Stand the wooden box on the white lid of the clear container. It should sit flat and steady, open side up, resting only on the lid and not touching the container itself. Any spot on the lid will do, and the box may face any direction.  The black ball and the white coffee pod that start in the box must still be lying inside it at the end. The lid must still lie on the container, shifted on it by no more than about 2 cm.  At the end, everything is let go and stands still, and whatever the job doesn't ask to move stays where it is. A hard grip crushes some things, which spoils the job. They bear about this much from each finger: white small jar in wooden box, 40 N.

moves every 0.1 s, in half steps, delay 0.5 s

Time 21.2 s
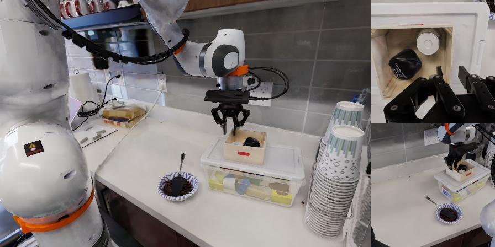C523 R537586421502600500409501541032e462464345

R484506497502500506500
R486504499504500506500
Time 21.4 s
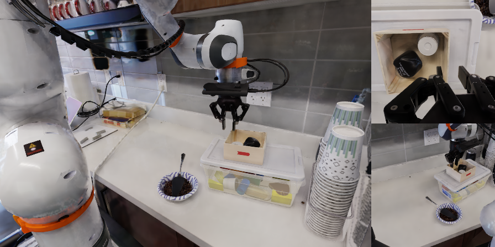C523 R535580419502600499409502541032e459462342

R490502499502498506500
R494500500
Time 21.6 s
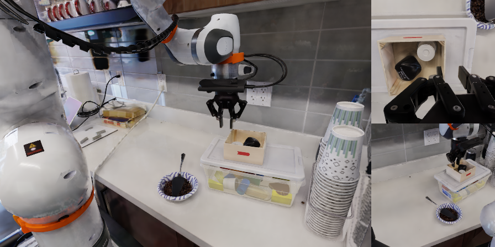C523 R532577416503600499409503541032e455461339

hold
hold
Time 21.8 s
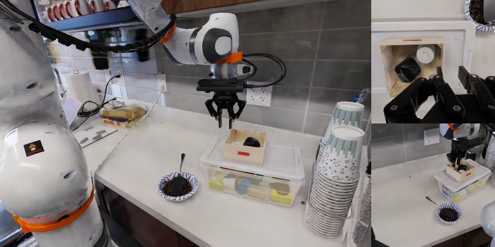C523 R532577415503600499409503541032e454461338

R502496502
R502496502
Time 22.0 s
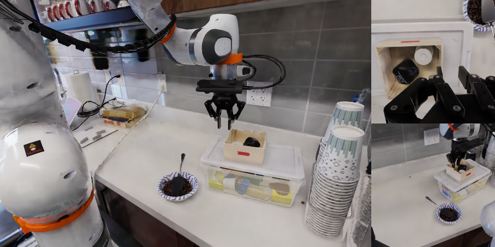C523 R530578415501600499409501542032e454461338

R502496502
hold
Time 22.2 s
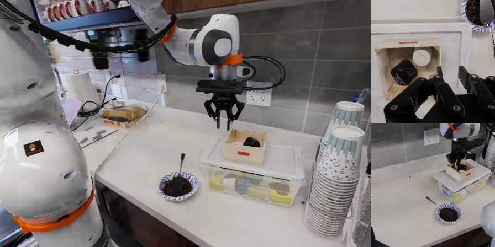C523 R530578415500600499409500541032e454461338

hold
hold
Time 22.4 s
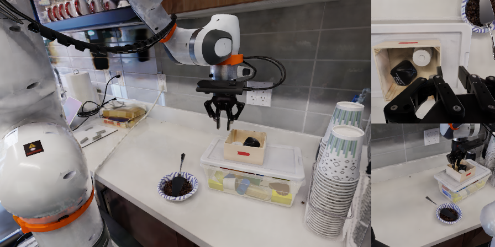C523 R530578415500600499409500541032e454461338

hold
hold
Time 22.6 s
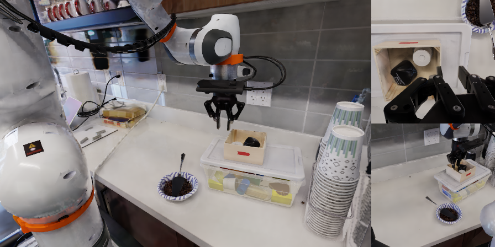C523 R530578415500600499409500541032e454461338

hold
hold
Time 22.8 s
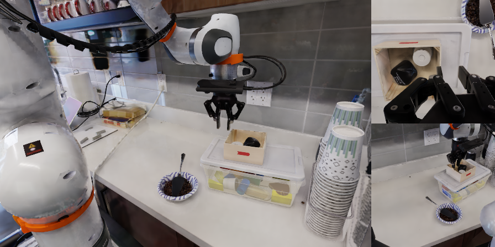C523 R530578415500600499409500541032e454461338

hold
hold
